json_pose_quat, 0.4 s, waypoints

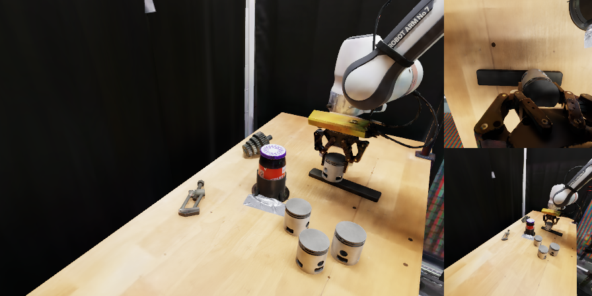R 546 -92 54, -1 1 -100, 100 -7 -1, 58. Camera 412 612 475, 53 -69 -48, -80 -60 -3
{"arm": {"position": [0.546, -0.092, 0.054], "rotation": [0.006, -0.731, -0.682, 0.001], "gripper": 0.058}}

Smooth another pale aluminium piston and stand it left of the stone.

{"arm": {"position": [0.504, -0.090, 0.047], "rotation": [0.012, -0.732, -0.682, 0.010], "gripper": 0.018}}
